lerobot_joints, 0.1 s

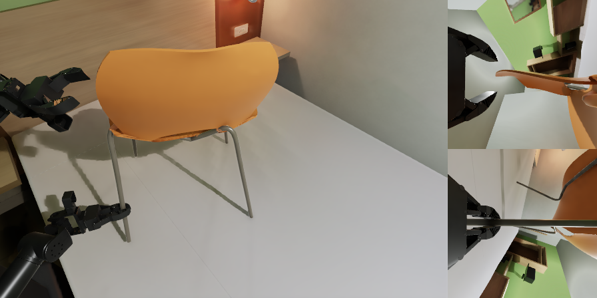R joints -4 -10 34 -98 -1 18 -57, 525 -164 191, 91 -41 -2, -39 -87 29, 14. L joints -103 25 -81 -98 -100 -3 -27, 574 -156 710, 67 -70 27, 67 72 21, 77. Camera 499 -760 1042, 44 51 -73, 76 -65 0
{"right_j1.pos": -4.2, "right_j2.pos": -9.5, "right_j3.pos": 34.5, "right_j4.pos": -98.1, "right_j5.pos": -0.7, "right_j6.pos": 18.3, "right_j7.pos": -57.3, "right_grip.pos": 15, "left_j1.pos": -102.9, "left_j2.pos": 24.9, "left_j3.pos": -81.5, "left_j4.pos": -98.0, "left_j5.pos": -99.6, "left_j6.pos": -3.5, "left_j7.pos": -26.9, "left_grip.pos": 82}

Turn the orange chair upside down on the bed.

{"right_j1.pos": -6.2, "right_j2.pos": -12.4, "right_j3.pos": 37.6, "right_j4.pos": -98.1, "right_j5.pos": -5.0, "right_j6.pos": 18.2, "right_j7.pos": -60.8, "right_grip.pos": 0, "left_j1.pos": -102.9, "left_j2.pos": 19.3, "left_j3.pos": -82.0, "left_j4.pos": -91.7, "left_j5.pos": -100.9, "left_j6.pos": -3.1, "left_j7.pos": -26.0, "left_grip.pos": 45}
